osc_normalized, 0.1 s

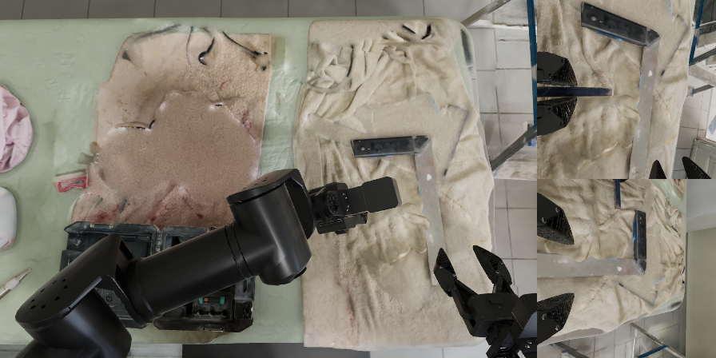R 294 -356 89, 76 6 -64, 7 -100 0, 62. L 380 -177 73, 10 -55 -83, -98 -18 0, 12. Camera 302 -2 853, 17 2 -98, 0 -100 -2

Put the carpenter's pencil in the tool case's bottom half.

[-0.004, 0.002, -0.003, 0.000, 0.000, 0.000, -0.35, -0.034, 0.056, 0.022, 0.001, 0.002, -0.011, 1.00]
